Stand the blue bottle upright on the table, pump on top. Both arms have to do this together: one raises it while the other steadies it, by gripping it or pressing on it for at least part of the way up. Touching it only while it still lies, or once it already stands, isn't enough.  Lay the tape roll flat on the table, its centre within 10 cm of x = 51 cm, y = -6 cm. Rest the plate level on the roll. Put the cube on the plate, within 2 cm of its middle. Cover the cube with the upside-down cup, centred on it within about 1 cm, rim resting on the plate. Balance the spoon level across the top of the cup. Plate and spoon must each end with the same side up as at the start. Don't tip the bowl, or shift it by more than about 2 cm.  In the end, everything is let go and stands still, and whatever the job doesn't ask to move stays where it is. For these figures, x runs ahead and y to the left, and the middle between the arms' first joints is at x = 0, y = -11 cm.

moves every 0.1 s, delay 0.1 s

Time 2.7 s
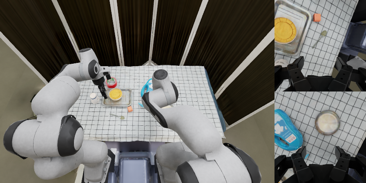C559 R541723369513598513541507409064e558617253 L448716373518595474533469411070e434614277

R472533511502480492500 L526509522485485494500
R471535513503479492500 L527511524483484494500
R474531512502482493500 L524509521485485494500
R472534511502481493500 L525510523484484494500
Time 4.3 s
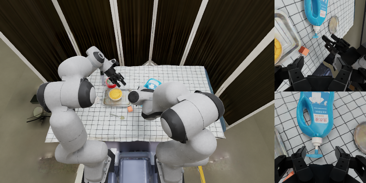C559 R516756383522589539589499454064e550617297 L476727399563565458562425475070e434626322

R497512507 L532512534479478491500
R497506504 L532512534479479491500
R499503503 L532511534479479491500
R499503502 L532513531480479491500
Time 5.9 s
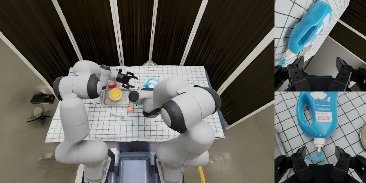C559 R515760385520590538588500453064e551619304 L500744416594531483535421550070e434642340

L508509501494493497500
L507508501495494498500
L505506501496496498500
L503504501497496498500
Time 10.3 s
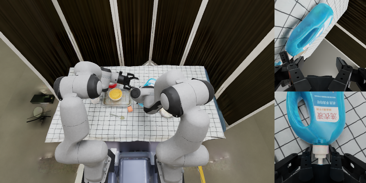C559 R516772391519594530586499449032e553626320 L502746416595527488529423557070e434643341

R497456493489505509490
R500465490492503507490
R499461489489506508490
R499456489487509510490
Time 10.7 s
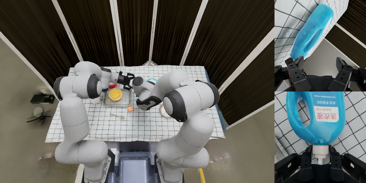C559 R513763392511598516583500444032e555623314 L502746416595527488529423557070e434643341

R499452491485512512490
R501450494485514512490
R504453497486515513490
R505456499486516514490
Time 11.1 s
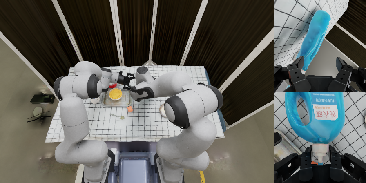C559 R510752391499600499574500433032e555620308 L502746416595527488529423557070e434643341

R507461500488515513490
R508466499490514512490
R507473497493510509490
R506478495495507507490
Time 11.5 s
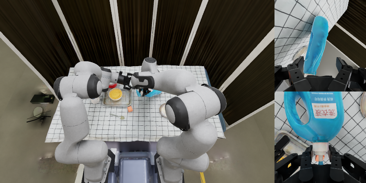C559 R511744392485598488563500422032e556619305 L503746416595527488529423557070e434643341

R505484494497504504490
R504487493499502503490
R504488492
R504489492
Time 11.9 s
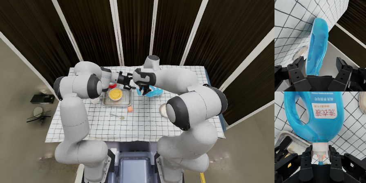C559 R511742393482597486560499420032e556619305 L503746416595527488529423557070e434643341

R504489492
R504489492
R504490493
R503492494
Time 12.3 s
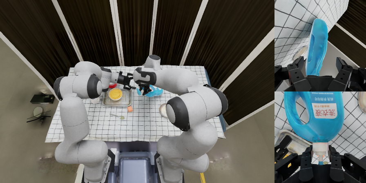C559 R512740392480597485559500419032e556618304 L503746416595527488529423557070e434643341

R502495496
R501496499
R501497502
R500498504
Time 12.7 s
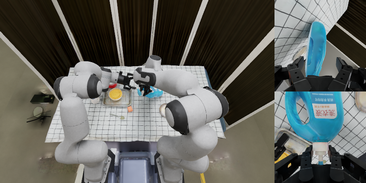C559 R512739390480597485559499419032e555617301 L503746416595527488529423557070e434643341

R500500505
R500501504
R499501504
R499501504
R499501504
R499501504
R499501504
R499501503 L505502499
R499501503 L511504499501499500500
R500501503 L524507497502498501500
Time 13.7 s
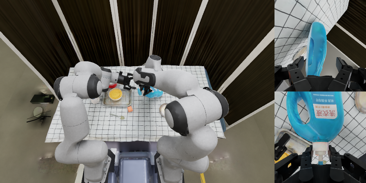C559 R512738391480597486559500419032e555617301 L503747416595528488530423557070e435643341

R500501502 L536510496503498501500
R500501502 L544510497503497500500
R499502502 L546509498503496499500
R499502501 L535507501503496497500
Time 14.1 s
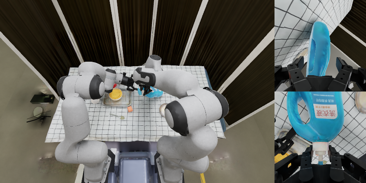C559 R512738391480597486559500419032e555617301 L512750414594532488533424556070e438643341

R499502501 L524506503503496497500
R500502501 L512504506503497496500
R500502501 L505503507502497496500
L503501508502497496500
